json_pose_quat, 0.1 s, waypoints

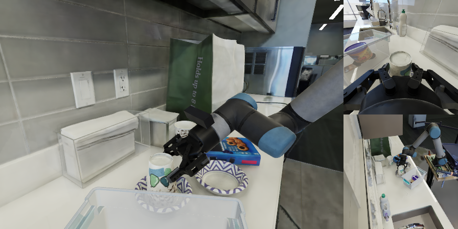R 604 216 94, 35 80 -48, 92 -40 0, 68. Camera 340 507 365, 61 -73 -31, -77 -64 0
{"arm": {"position": [0.604, 0.216, 0.094], "rotation": [0.279, -0.719, -0.472, -0.427], "gripper": 0.068}}

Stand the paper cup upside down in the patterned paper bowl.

{"arm": {"position": [0.604, 0.216, 0.090], "rotation": [0.279, -0.721, -0.473, -0.423]}}
